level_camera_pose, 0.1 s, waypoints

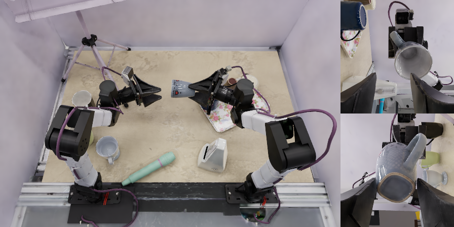R 85 741 493, -90 1 43, 0 100 -1, 57. L -47 775 505, 91 1 41, 0 -100 3, 46. Camera 966, 0 88 47, 100 0 0
R521685373410501543500600499057 L488694376591501541500400503046

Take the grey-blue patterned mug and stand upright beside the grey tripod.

R521685373410502543501600498016 L490693377591501541500400502046
